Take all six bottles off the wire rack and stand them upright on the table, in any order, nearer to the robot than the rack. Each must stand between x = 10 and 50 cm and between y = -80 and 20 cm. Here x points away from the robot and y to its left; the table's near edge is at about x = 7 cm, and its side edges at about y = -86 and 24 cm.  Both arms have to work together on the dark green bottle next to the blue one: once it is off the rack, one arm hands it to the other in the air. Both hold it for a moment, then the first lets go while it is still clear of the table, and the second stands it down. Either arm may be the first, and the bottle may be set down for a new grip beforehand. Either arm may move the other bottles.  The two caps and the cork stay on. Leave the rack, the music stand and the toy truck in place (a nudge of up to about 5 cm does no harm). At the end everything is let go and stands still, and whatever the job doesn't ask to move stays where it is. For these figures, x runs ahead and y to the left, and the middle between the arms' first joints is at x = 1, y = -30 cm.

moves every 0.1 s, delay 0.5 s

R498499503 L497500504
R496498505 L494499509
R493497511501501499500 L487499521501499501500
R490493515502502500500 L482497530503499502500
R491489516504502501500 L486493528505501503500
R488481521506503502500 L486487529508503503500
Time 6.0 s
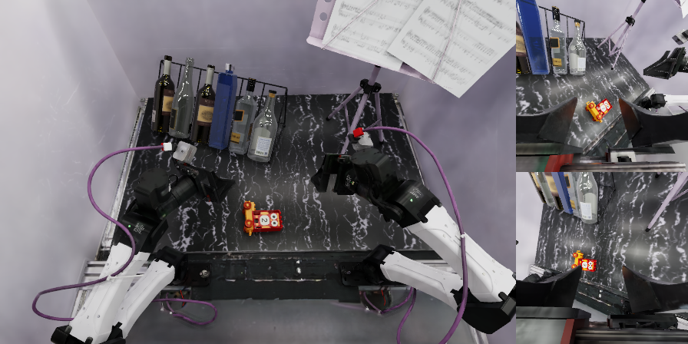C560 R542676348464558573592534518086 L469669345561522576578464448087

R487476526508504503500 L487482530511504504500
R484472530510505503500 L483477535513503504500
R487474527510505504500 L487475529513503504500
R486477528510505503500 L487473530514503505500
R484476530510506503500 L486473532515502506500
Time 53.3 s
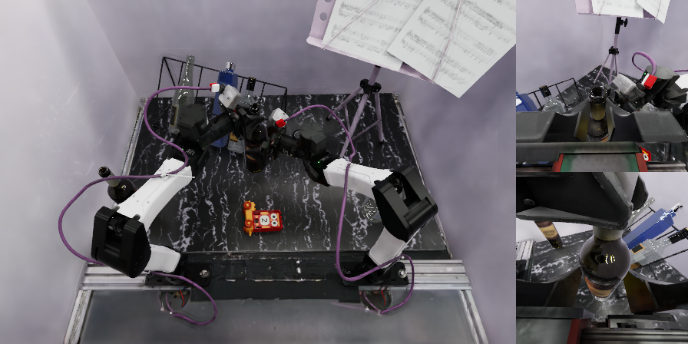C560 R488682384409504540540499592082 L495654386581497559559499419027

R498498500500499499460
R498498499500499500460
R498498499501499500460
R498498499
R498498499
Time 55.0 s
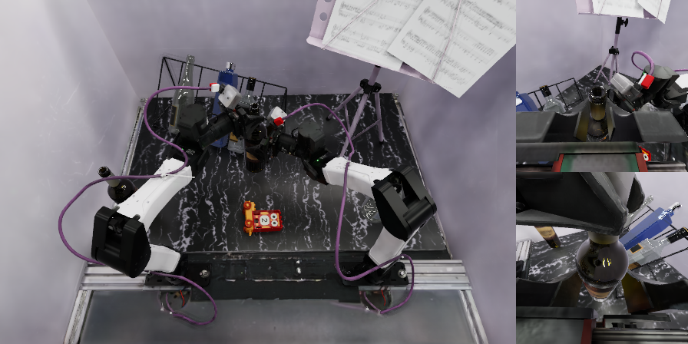C560 R487683385409507541542499591074 L494653386580495559559500420039

R503482503504501504490 L502510498495501502500
R503482503504501504490 L501504497496501502500
R502482502504501504490 L500499496496501502500
R501483501504500504490 L497484495496500502500
R501484501504500504490 L495470494497499502500
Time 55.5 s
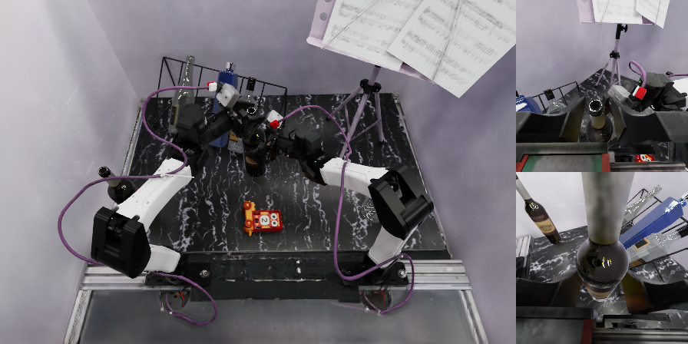C560 R486687384409510540541501591074 L494651387580493560560501420051

R501487501503500503490 L494471495497498502500
R502491500 L491471495496496502500
R503495500 L490478498493494504500
R503499500 L489478501491493505500
R502503501 L491489503492493505500
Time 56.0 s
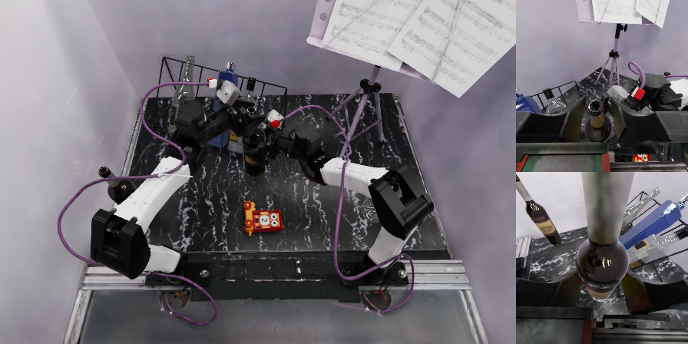C560 R486685384409508540541499591074 L494646386580495559559500420051

R503508500 L489492509491491505500
R505513499 L488497515488489507500
R505515498498501499490 L487493518489488507500
R508519496497502499490 L485505532490486508500
R511522494496502499490 L483528546488485509500
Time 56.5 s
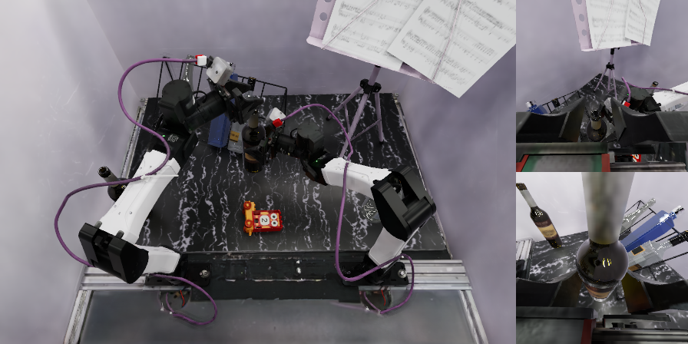C560 R486681384409504540540497591074 L492624380580493560560501420051

R512522494496503499490 L482544558486485510500
R515520494497504499490 L483556562486484510500
R517517494497505500490 L482557557489483510500
R519516494498506500490 L483553550492483509500
R515513497498506500490 L485541538495486508500
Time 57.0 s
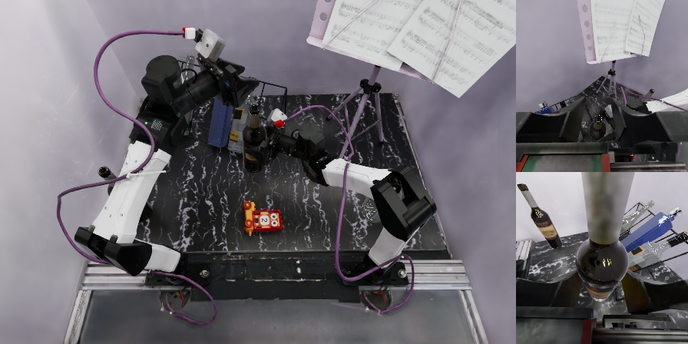C560 R488683383408503540540497592074 L490614381576496564564500424051

R516513498498507500490 L486548540494486508500
R518514497497508500490 L487554544494485509500
R522517495496508500490 L487561548493484510500
R518517497496507500490 L488554542494486509500
R518516498496507500490 L489554540494486509500
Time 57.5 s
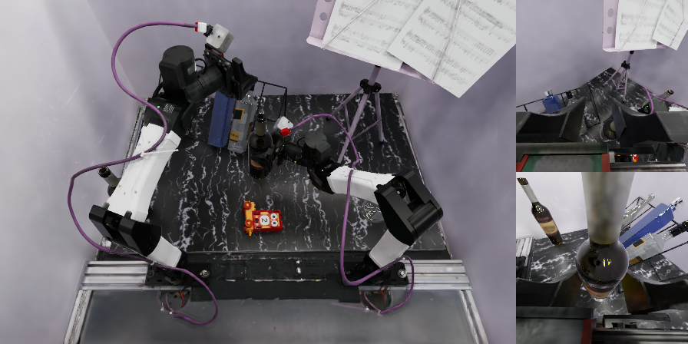C560 R492686380409503542542498591074 L487626396568509573573495432051

R518518498497508500490 L488552539495485509500
R521520495496508499490 L489555542495484509500
R517519497496507499490 L491550535495487508500
R515521498496507499490 L491555535495487509500
R515524498497507499490 L490555534495487509500
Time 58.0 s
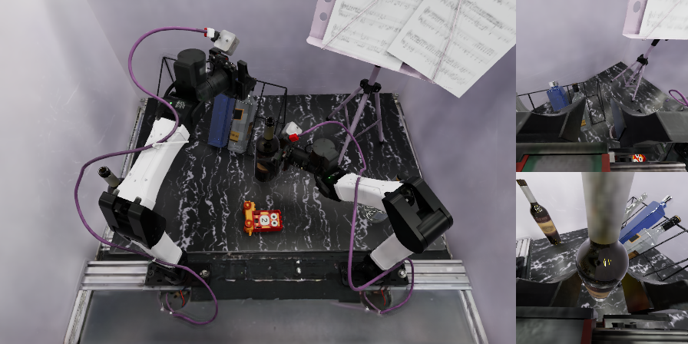C560 R497686378412501547547498588074 L485638406559518579581495441051

R517531496496507499490 L491557538495486509500
R514528497496506498490 L492551532495488508500
R511527500496505499490 L491554532495488509500
R509524501498505499490 L490552531496488508500
R509527501498504500490 L490553534496487508500
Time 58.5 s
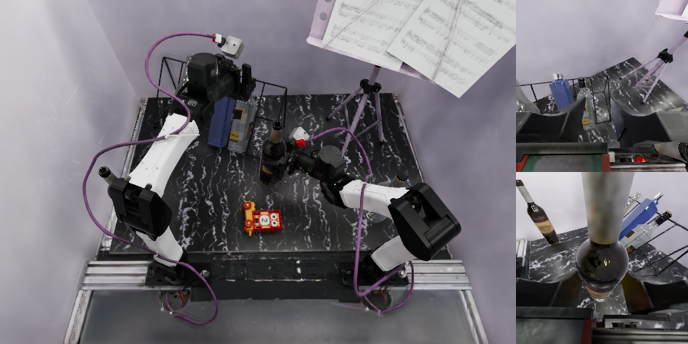C560 R503689375414500552552499586074 L484650416547525584588496452051

R507528501497504499490 L491547528496489508500
R506531502495503498490 L491547527496489507500
R505533503494503497490 L491538524498490506500
R505534503494503497490 L492532524499491505500
R505534502494503496490 L492531523499491505500
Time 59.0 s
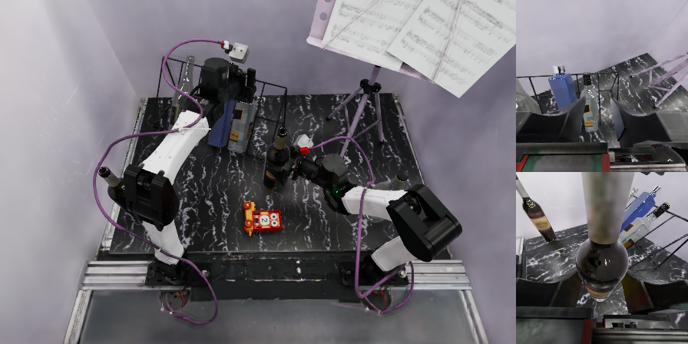C560 R506692373416499554554498584074 L484664425538532587592499461051

R505534502493503496490 L493528521499492505500
R505532501493503496490 L493523518500493504500
R505531502494503496490 L493518516501493504500
R505533502493503496490 L493516516501494504500
R505534502493503496490 L493516516501494504500
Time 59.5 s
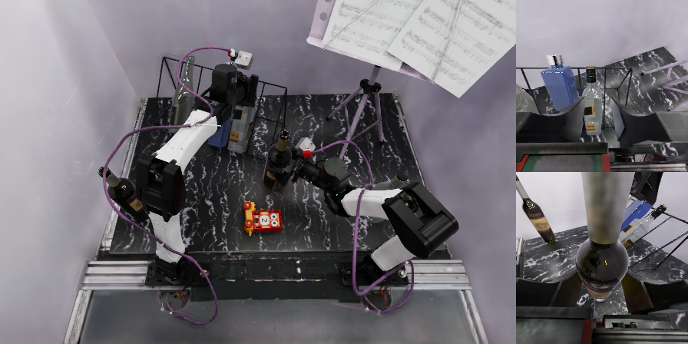C560 R506694373416497554554498584074 L483676430531538587594501466051

R505534501493503496490 L494518515501494503500
R505533501493503496490 L493520514500494503500
R505531501493503496490 L493518513500494503500
R505530502493503496490 L493517511500495503500
R505530502493503496490 L493514510500495503500
